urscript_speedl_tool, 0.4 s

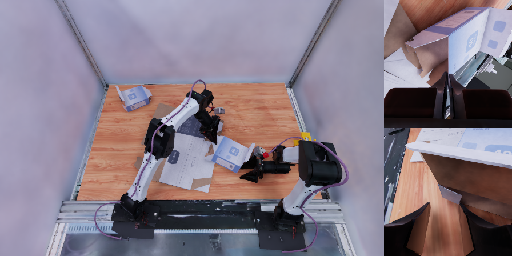R 216 929 339, -98 19 7, 12 24 96, 49. L 94 863 468, 60 70 -38, 62 -71 -34, 2. Camera 953, -2 85 53, 100 2 0

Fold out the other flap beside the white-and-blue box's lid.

speedl(in_tool([0.004, -0.015, 0.009, 0.00, 0.00, 0.03]), a=5) # right
rq_move(116) # right
speedl(in_tool([-0.001, -0.009, -0.006, 0.00, 0.01, 0.00]), a=5) # left
rq_move(255) # left
